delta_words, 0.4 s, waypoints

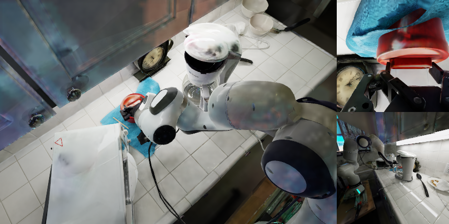R -157 828 472, -40 62 68, -86 0 -51, 74. Camera 907, -1 89 46, 100 1 0

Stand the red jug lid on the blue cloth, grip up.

R up 1 near 1 open 14
